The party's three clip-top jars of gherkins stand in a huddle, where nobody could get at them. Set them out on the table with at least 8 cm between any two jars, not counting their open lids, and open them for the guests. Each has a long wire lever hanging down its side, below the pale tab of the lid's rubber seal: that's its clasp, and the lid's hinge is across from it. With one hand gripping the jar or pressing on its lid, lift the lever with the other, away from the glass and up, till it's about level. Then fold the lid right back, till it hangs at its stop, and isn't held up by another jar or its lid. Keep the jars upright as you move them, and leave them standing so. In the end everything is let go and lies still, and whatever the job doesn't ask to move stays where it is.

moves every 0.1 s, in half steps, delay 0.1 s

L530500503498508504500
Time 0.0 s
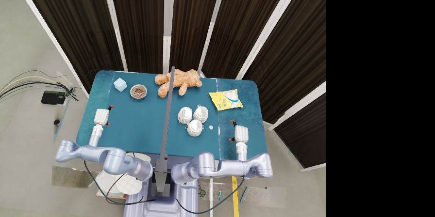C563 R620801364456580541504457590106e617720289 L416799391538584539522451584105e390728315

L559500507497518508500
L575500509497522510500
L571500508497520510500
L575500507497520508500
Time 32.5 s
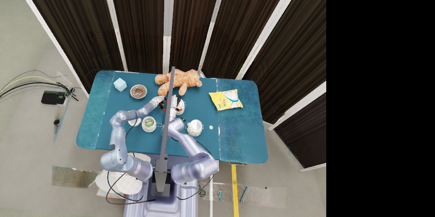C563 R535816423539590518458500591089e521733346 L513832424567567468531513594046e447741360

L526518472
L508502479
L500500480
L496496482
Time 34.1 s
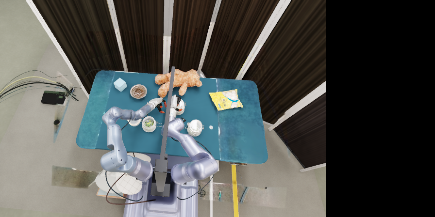C563 R536816423539590518458500591089e521733346 L508825417567566466533514593046e438732361

L473482514
L467464517
L473472516
L489490509
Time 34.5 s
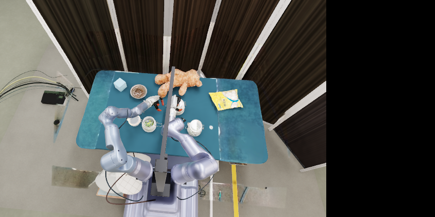C563 R536816423539590518458500591089e521733346 L502821420567566467532514594046e435730361

hold
hold
hold
hold
R504494500499500512490
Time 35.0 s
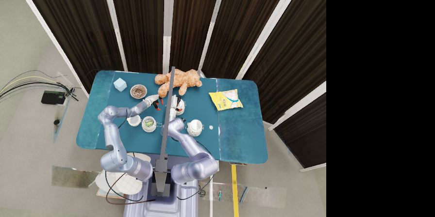C563 R536816423539590518458500591089e522732346 L502821420567566467532514594046e434729361

R506488501498500524490
R514480503497500530490
R516474505497500534490
R521472506497500534490
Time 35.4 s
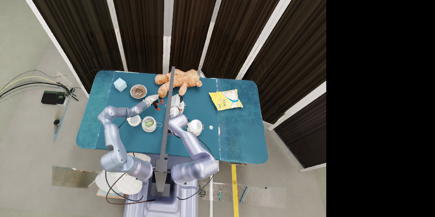C563 R536815423523596516459495591090e525726349 L502821420567566467532514594046e434729361

R523472508499500536490
R527474508499500536490
R527474508499500534490
R529476507501500534490
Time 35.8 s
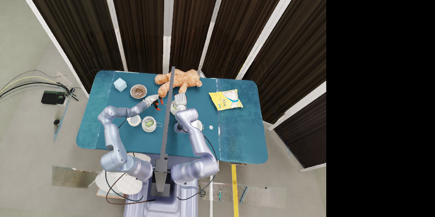C563 R538811423493599512462486591090e538717353 L502821420567566467532514594046e434729361

R531476509501500534490e591484506
R533478509501500534490e595488502
R531478509501500538490
R531480509501500536490
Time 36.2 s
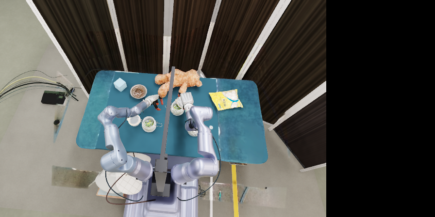C563 R542808423465593509467479592090e555713355 L502821420567566467532514594046e434729361

R531482509501500534490
R531484509501500536490
R533486509501500536490
R533490509501500534490
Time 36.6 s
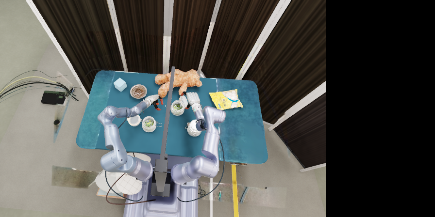C563 R547807423436577507476472593089e572716352 L502821420567566467532514594046e434729361

R533492509501500534490
R531494507501500536490
R531496505503500534490
R529498505503500534490
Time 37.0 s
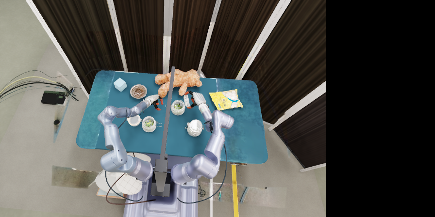C563 R552806424417555506486469594089e583723347 L502821420567566467532514594046e434729361

R526500504501498536490
R520500504503498530490
R518502502504498524490
R508498501503498514521
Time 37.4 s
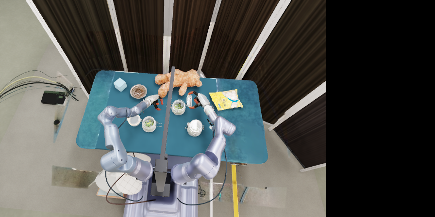C563 R556808425406535506494468595089e588733344 L502821420567566467532514594046e434729361

R504496498504498502521
R500492498504498500512
R502494500504498500505
R502494500
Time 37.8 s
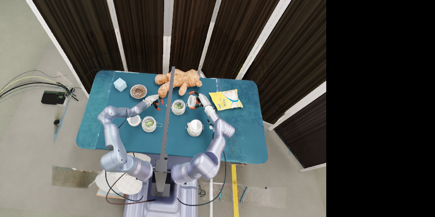C563 R557808425404528506496467594097e588738342 L502821420567566467532514594046e434729361

R500494498
R500494500
R514510505495500492500
R525524510491502487500
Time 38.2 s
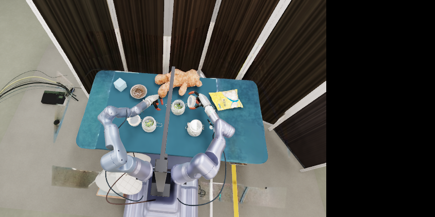C563 R558808425405529505495467594098e588738342 L502821420567566467532514594046e434729361

R529536511489502485500
R525542508487500485500
R520548504487500485500
R516550503487500485500
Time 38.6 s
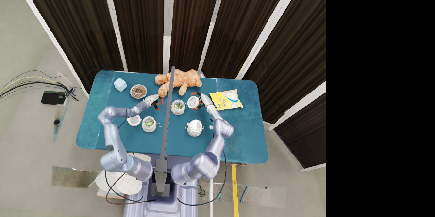C563 R564815427408539504494476597098e587738343 L502821420567566467532514594046e434729361

R510550501487498485500
R506548499489498485500
R504542500488500483500
R504538500487500485500
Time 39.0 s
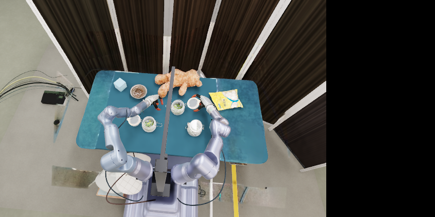C563 R567825427413549500491486599098e584741344 L502821420567566467532514594046e434729361

R508526501487500487500
R512524497488500483500
R528498500488500483500
R544472502489500487500
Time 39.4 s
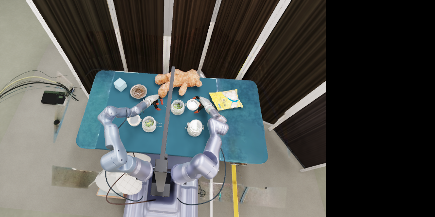C563 R569831426418558495491496600098e581739346 L502821420567566467532514594046e434729361

R545458508498494482500
R533460507504488480500
R518450502508486479500
R514442495512482475500e516428497
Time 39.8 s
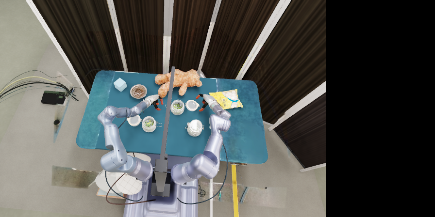C563 R577823427428568490485499599098e582729348 L502821420567566467532514594046e434729361

R498442482512484477500e515422493
R489446471512484477500
R480454456510486481500
R479458450512488481500
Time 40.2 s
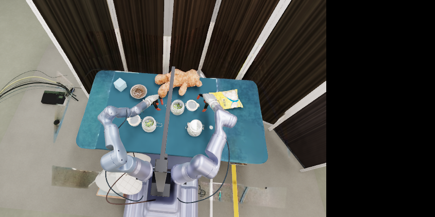C563 R577813420445583487470496595098e584714347 L502821420567566467532514594046e434729361

R487474467507494489500
R487480467507494489500
R487480447510488479500
R484484451507492487500
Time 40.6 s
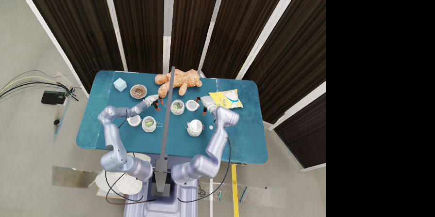C563 R574809410458590488461495592098e582705345 L502821420567566467532514594046e434729361

R486484455509492487500
R485488443508488479500
R485492447507492485500
R486490453509492485500
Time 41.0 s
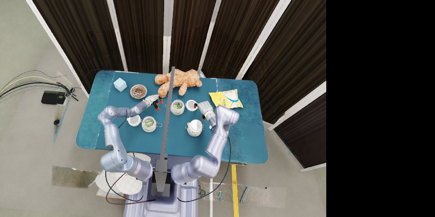C563 R571807399471595490453495588098e581702345 L502821420567566467532514594046e434729361

R487494449508490481500
R486498451507490485500
R489498463507492487500
R491500469505494488500
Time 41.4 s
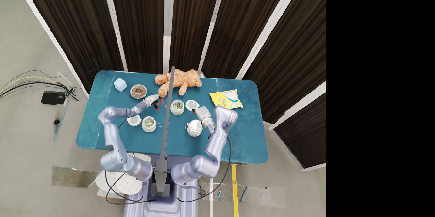C563 R569806389484599494446497584098e580704346 L502821420567566467532514594046e434729361

R492502475505494490500
R494502480505496491500e508518501
R495502484503498494500
R495500490502498496500
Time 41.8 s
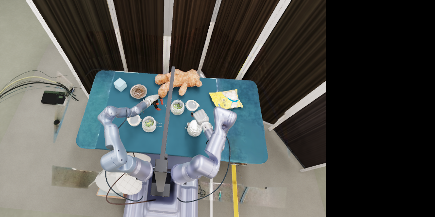C563 R567806384493600497443499582098e581708347 L502821420567566467532514594046e434729361

R495500490501496494500
R493502489503494492500
R491504487505494491500
R495502488503496494500
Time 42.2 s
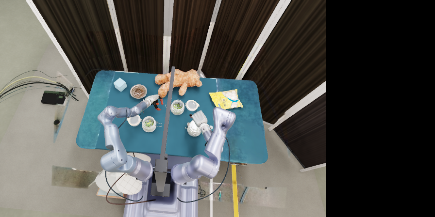C563 R566806382497600498440500580098e581710348 L502821420567566467532514594046e434729361

R499502494
hold
hold
hold
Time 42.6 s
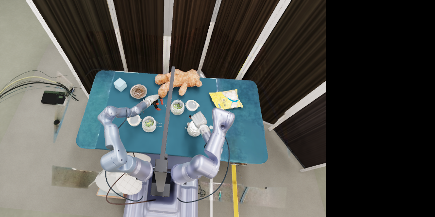C563 R566806380500600499439501579098e580713348 L502821420567566467532514594046e434729361

R500522500
R500542500
R498544498
R498536500
R500524500500502500495
